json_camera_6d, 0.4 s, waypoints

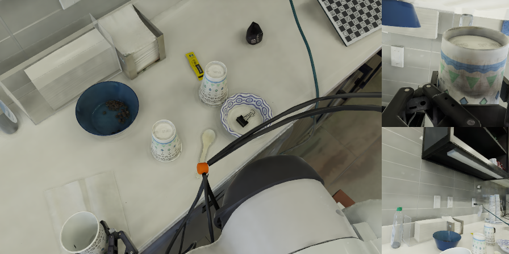R -228 238 753, -57 -72 39, -81 56 -15, 73. Camera 882, 0 -45 -89
{"arm": {"position": [-0.228, 0.238, 0.753], "rotation": [0.116, 0.404, 0.908, -0.814, 0.562, -0.146], "gripper": 0.073}}

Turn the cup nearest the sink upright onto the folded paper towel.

{"arm": {"position": [-0.231, 0.258, 0.779], "rotation": [0.095, 0.386, 0.918, -0.812, 0.563, -0.153], "gripper": 0.073}}
